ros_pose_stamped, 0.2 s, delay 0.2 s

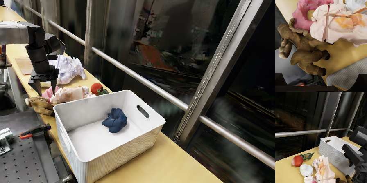R 368 224 162, 19 8 -98, 92 -36 15, 49. Camera 281 -387 560, 62 62 -49, 77 -60 22
pose: {position: {x: 0.3677, y: 0.2237, z: 0.1615}, orientation: {x: 0.819, y: 0.565, z: 0.103, w: 0.021}}
gripper: {position: 0.0486}

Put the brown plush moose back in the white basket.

pose: {position: {x: 0.3707, y: 0.2177, z: 0.1701}, orientation: {x: 0.695, y: 0.709, z: 0.117, w: 0.017}}
gripper: {position: 0.0515}
